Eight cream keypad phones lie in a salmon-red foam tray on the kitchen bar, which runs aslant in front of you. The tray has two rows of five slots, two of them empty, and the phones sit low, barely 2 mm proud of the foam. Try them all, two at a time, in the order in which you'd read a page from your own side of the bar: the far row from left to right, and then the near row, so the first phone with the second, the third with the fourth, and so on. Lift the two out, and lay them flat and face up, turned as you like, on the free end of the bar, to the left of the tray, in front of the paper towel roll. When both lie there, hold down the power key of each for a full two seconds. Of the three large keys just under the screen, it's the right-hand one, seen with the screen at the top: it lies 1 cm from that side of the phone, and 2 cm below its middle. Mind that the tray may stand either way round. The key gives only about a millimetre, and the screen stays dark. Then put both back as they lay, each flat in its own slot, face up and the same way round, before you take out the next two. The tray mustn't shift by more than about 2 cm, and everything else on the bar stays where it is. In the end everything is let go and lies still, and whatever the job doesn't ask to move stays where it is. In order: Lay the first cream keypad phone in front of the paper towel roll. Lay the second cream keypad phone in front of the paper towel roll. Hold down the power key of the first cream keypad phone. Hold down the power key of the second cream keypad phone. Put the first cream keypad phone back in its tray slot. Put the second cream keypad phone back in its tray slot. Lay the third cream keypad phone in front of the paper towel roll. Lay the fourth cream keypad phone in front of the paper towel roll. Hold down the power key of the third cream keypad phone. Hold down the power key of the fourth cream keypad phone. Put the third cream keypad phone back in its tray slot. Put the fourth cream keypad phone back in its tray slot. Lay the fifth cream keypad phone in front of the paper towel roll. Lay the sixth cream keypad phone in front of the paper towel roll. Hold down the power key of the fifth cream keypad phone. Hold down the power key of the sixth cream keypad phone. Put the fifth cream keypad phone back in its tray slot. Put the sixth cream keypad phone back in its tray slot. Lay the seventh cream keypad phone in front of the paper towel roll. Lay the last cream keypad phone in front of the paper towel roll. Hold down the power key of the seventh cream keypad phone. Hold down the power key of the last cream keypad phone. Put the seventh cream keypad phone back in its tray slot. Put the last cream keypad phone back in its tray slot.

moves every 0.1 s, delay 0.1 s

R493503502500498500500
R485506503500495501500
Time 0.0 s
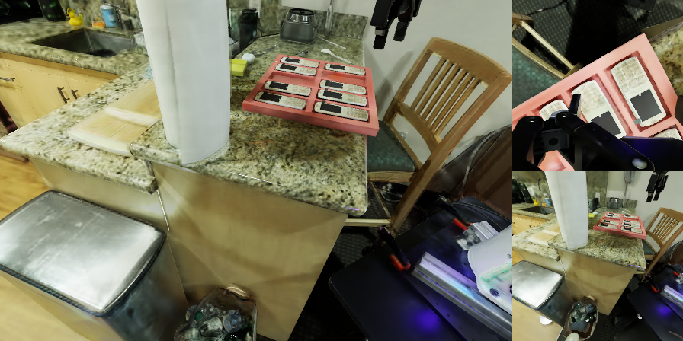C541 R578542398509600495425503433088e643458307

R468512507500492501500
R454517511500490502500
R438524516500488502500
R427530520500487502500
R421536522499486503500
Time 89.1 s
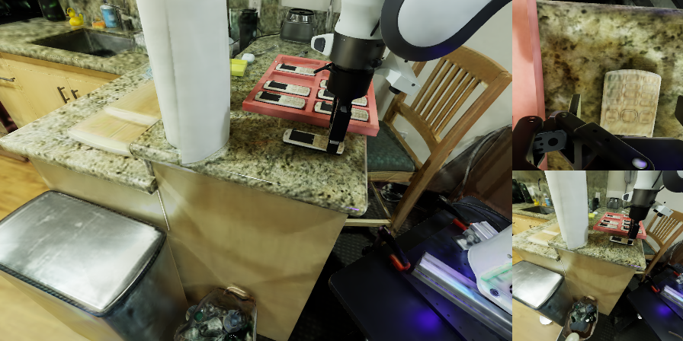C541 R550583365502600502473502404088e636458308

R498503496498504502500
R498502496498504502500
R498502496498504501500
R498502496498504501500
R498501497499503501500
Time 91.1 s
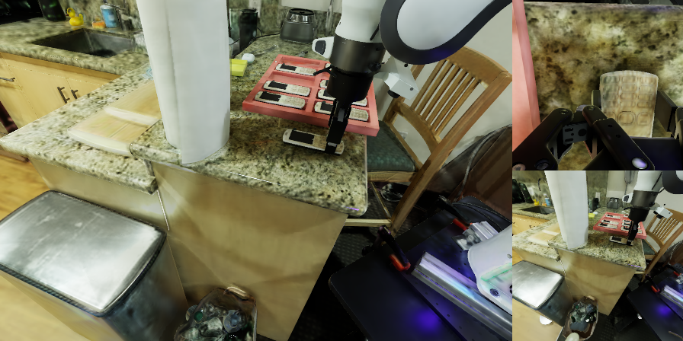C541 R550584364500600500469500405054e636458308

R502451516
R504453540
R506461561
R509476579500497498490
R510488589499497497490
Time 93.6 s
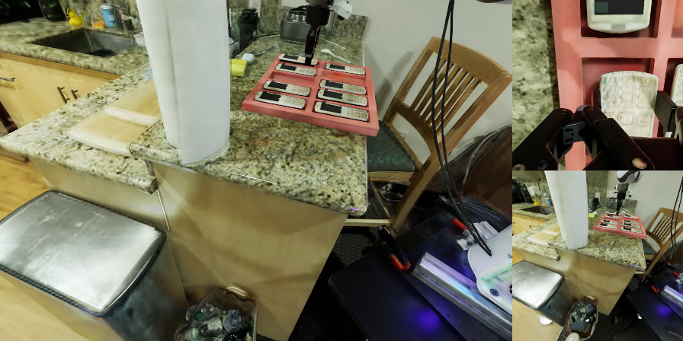C541 R555579483499600500469500405054e610501377

R508493507
R508493506
R508493506
R508493505
R508493505
R508493505
R508494504
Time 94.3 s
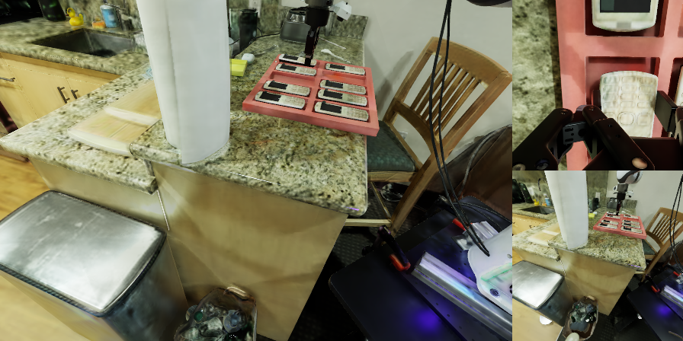C541 R555579484499600501470500404054e609502377

R505496503
R502498502
hold
R498501499
R498501499
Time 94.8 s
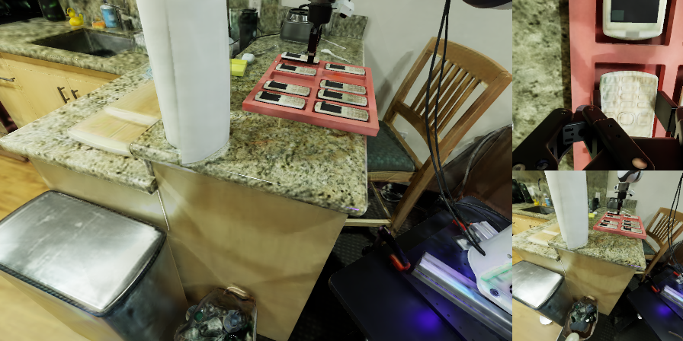C541 R557577485500600500472500404054e610503378

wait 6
R500503499
R501506498500501500490
R501509499
R501511499
R500511499
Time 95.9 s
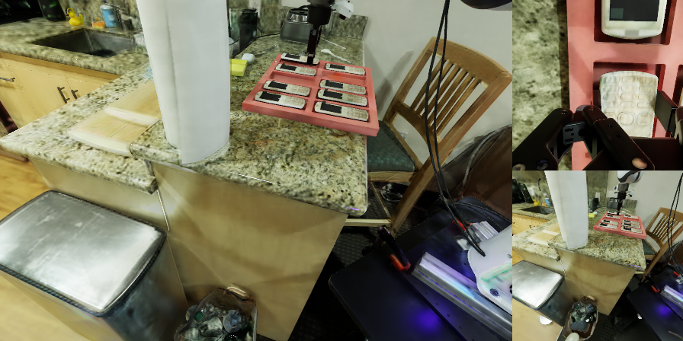C541 R557579485500600500472500404054e610503378

R500510500
R499508500
R499505501
R499504501
R499504501
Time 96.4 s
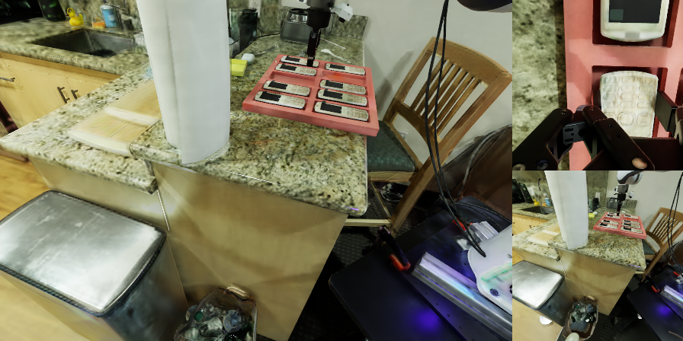C541 R557580484500600499472499404054e610504379

R499504501
R499504501
R499504501
R499504501
R500502500501501500514
R500500499501501500512
R500491499501501500534
R500482500501501500532
R501475482501501500532
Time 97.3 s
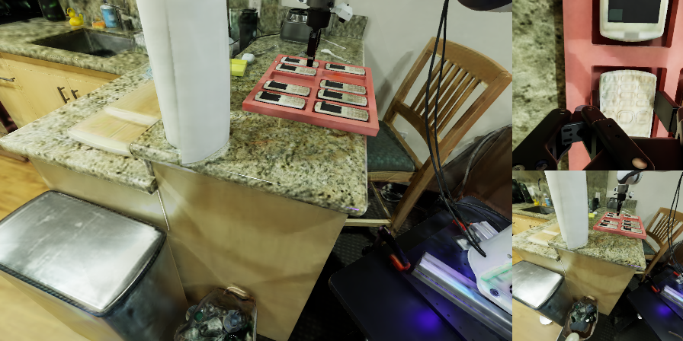C541 R557580484501600499472499404057e610502378

R503469465501501500530
R506474437500501500511
R509482415
R513490398
R519498386498502498500
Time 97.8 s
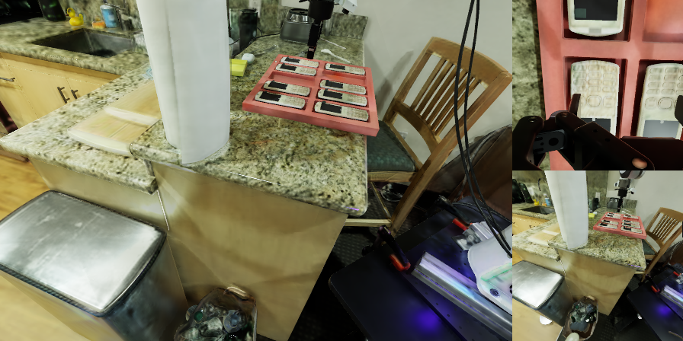C541 R554571475498600502473501404087e613489369

R525509377497502497500
R530519373496502496500
R532522374496502496500
R529515381498503498500
R525504392500503500500
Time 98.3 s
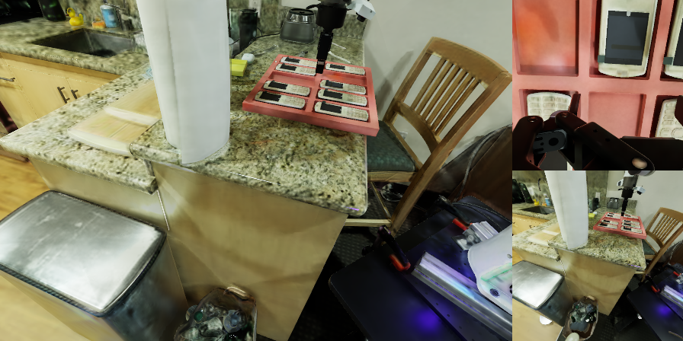C541 R556572438500600500474500403087e621468346

R522497398501503501500
R519498409501503502500
R517502418501504502500
R514511441501504502500
R512518460500504502500
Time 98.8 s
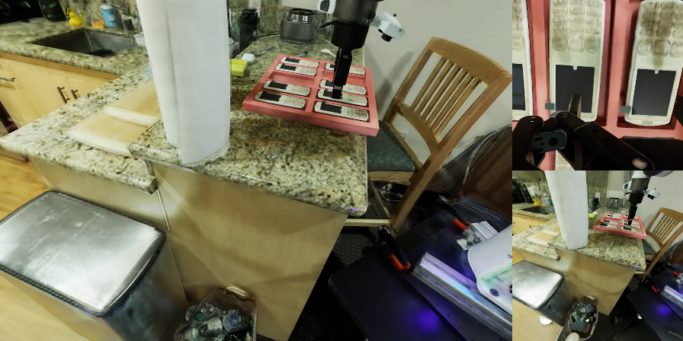C541 R560574403502600500474501403087e630459324

R509519478500504502500
R506518489499504502500
R503512494499504502500
R500509496499503502500
R499505497499503502500
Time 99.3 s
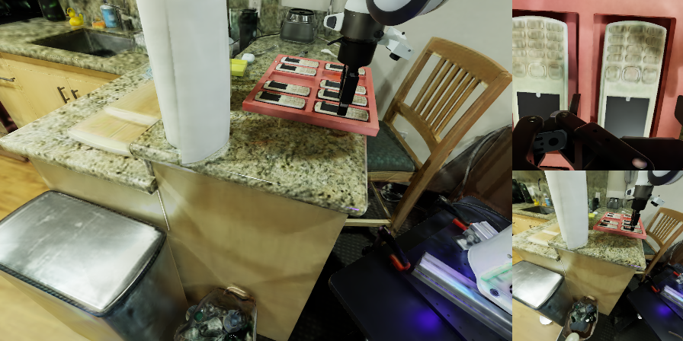C541 R563580398502600501474501403087e632459320

R499504497499503502500
R499503497499503502500
R499503497499503502500
R499502497499503502500
R499502497498503502500
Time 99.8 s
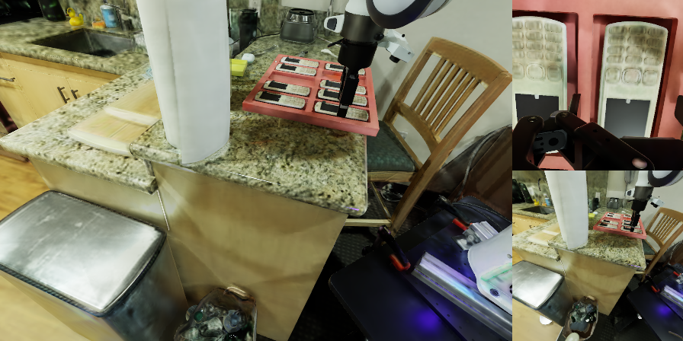C541 R563581398502600501474502403087e632459320

R499501498499503501500
hold
hold
hold
hold
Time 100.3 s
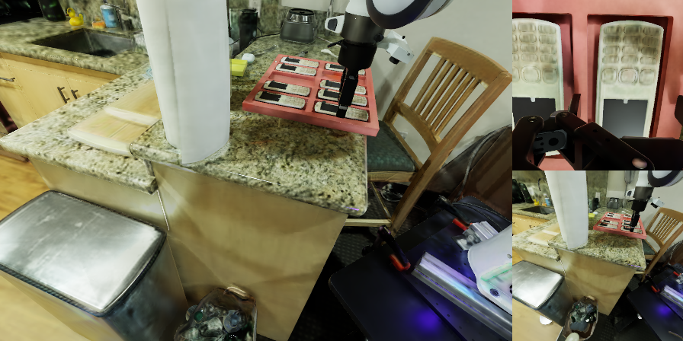C541 R563581397501600500471501404087e632459320

hold
hold
R500501500500500500460
R500501500500500500460
R500502500500500500460
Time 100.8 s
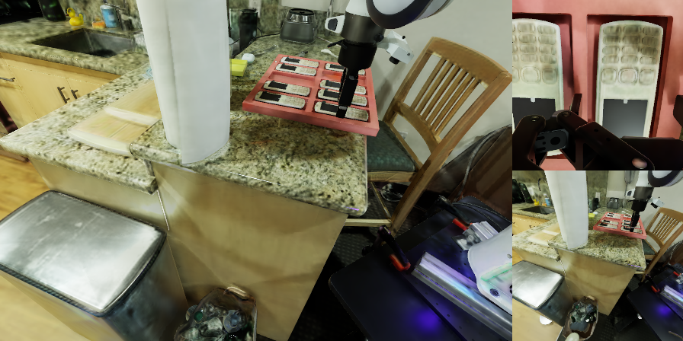C541 R563581397500600500471500404080e632459320

R500502500500500500460
R501504503500500500460
R503507503500500500460
R503507503500500500460
R503508503500500500460
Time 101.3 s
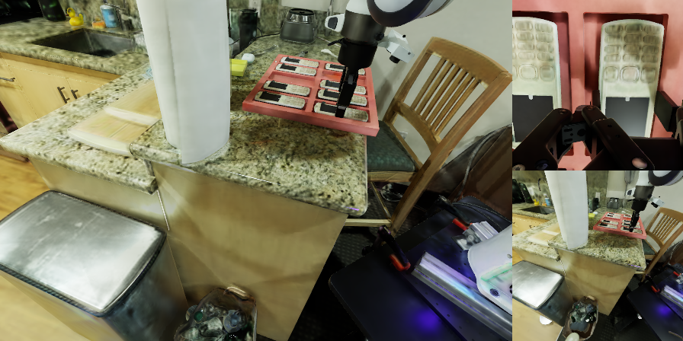C541 R562580397500600500471500404055e632459319

R503497503
R503487503
R497474492
R492462482
R480463458
R471469438
R465480424
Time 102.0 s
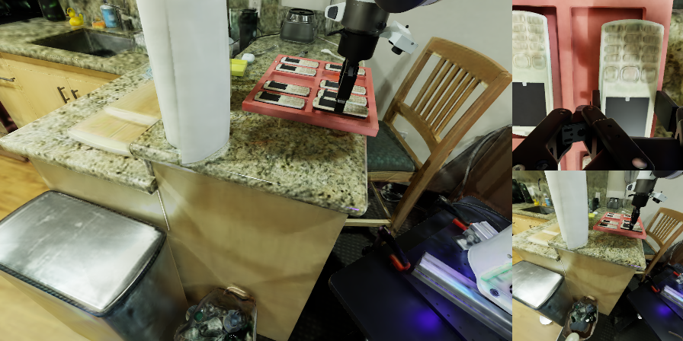C541 R558574392499600500470500404055e634458315

R466488418
R469494419
R471495422
R474499429
R476504436
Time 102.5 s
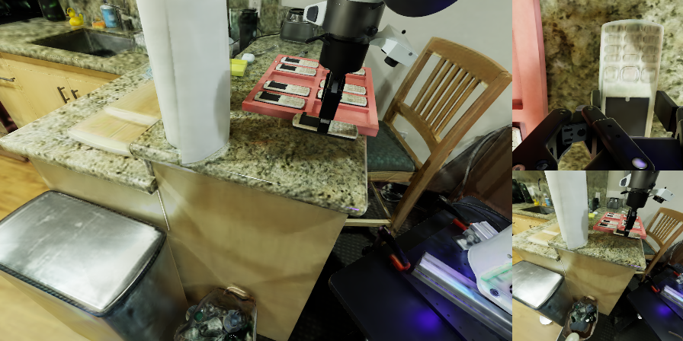C541 R540571359498600500471499404055e637458307

R483515452
R488525466
R494529483
R497530494
R498526500
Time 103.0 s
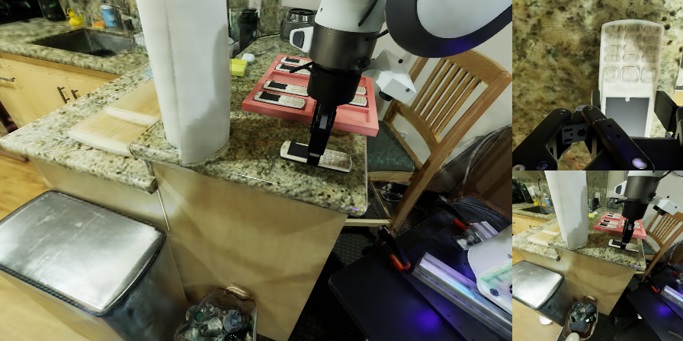C541 R536578345499600500471500404055e635458306

R498521502
R498513502
R499506503
R499505503
R499505503
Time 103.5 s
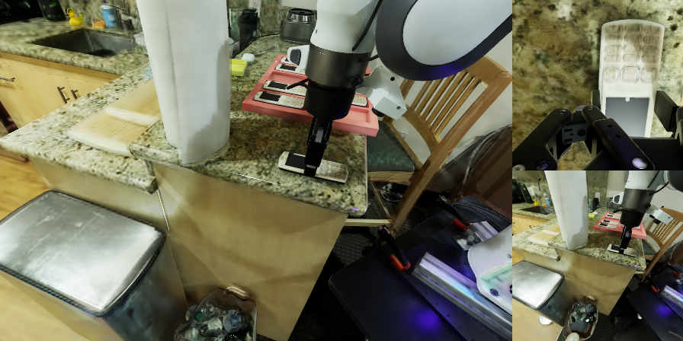C541 R535583344499600499470499405055e632458308

R499505503
R499505503
R499505503
R499505503
R500503501501499499514
R500501499501499499512
R500493499501499499533
R500485499501499499527
R506473511501499499519
